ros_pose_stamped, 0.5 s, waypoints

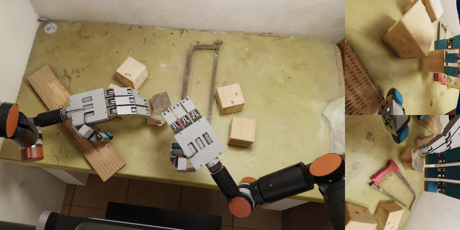R 388 -27 140, 37 15 -91, -91 -10 -39, 57, tips -102 -57 141, -112 -130 143, -84 -145 139, -58 -161 136. L 421 178 55, 13 -24 -96, 73 -63 25, 116, tips -102 47 144, -148 192 135, -118 207 134, -71 192 140. Camera 62 -55 1167, 35 4 -93, 12 -99 0
right_pose: {position: {x: 0.3878, y: -0.0272, z: 0.1405}, orientation: {x: -0.737, y: 0.643, z: -0.092, w: 0.185}}
right_gripper: {position: 0.0570}
right_thumb: {thumb_x: -0.1017, thumb_y: -0.0575, thumb_z: 0.1408}
right_index: {index_x: -0.1119, index_y: -0.1299, index_z: 0.1425}
right_middle: {middle_x: -0.0841, middle_y: -0.1446, middle_z: 0.1389}
right_ring: {ring_x: -0.0577, ring_y: -0.1614, ring_z: 0.1360}
left_pose: {position: {x: 0.4209, y: 0.1780, z: 0.0548}, orientation: {x: 0.904, y: 0.406, z: 0.010, w: 0.135}}
left_gripper: {position: 0.1161}
left_thumb: {thumb_x: -0.1024, thumb_y: 0.0473, thumb_z: 0.1442}
left_index: {index_x: -0.1484, index_y: 0.1918, index_z: 0.1348}
left_middle: {middle_x: -0.1177, middle_y: 0.2067, middle_z: 0.1344}
left_ring: {ring_x: -0.0705, ring_y: 0.1919, ring_z: 0.1395}

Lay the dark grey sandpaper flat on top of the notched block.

right_pose: {position: {x: 0.3754, y: -0.0410, z: 0.1491}, orientation: {x: -0.737, y: 0.643, z: -0.093, w: 0.186}}
right_gripper: {position: 0.0604}
right_thumb: {thumb_x: -0.1017, thumb_y: -0.0576, thumb_z: 0.1407}
right_index: {index_x: -0.1116, index_y: -0.1294, index_z: 0.1424}
right_middle: {middle_x: -0.0838, middle_y: -0.1442, middle_z: 0.1388}
right_ring: {ring_x: -0.0574, ring_y: -0.1609, ring_z: 0.1358}
left_pose: {position: {x: 0.4210, y: 0.1808, z: 0.0613}, orientation: {x: 0.901, y: 0.410, z: 0.010, w: 0.143}}
left_gripper: {position: 0.1225}
left_thumb: {thumb_x: -0.1030, thumb_y: 0.0428, thumb_z: 0.1455}
left_index: {index_x: -0.1474, index_y: 0.1903, index_z: 0.1355}
left_middle: {middle_x: -0.1163, middle_y: 0.2045, middle_z: 0.1354}
left_ring: {ring_x: -0.0804, ring_y: 0.2096, ring_z: 0.1368}
